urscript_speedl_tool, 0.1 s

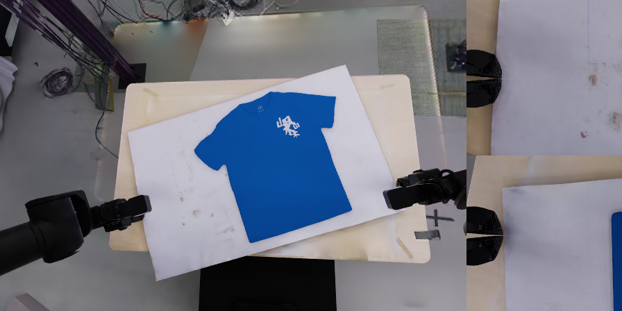R 403 860 71, -1 100 8, -25 -8 96, 0. L -406 863 -1, 8 99 7, 28 4 -96, 0. Camera 881, -12 97 20, 99 12 0

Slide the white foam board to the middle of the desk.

speedl(in_tool([0.055, -0.085, -0.004, 0.09, 0.08, 0.32]), a=5) # right
rq_move(255) # right
speedl(in_tool([-0.010, -0.134, 0.008, 0.01, 0.00, 0.27]), a=5) # left
rq_move(254) # left
